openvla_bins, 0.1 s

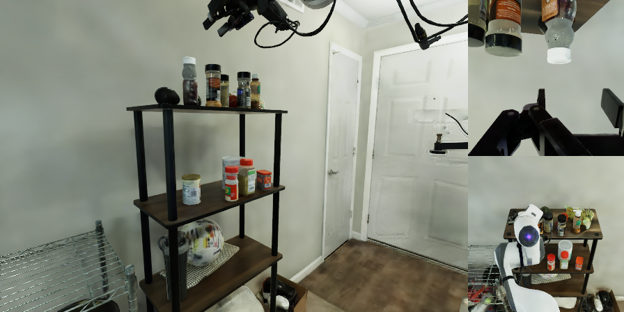R -56 -354 631, -75 36 56, -56 14 -82, 60. Camera 308, 0 -99 -16

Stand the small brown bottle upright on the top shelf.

128 128 128 128 128 128 175
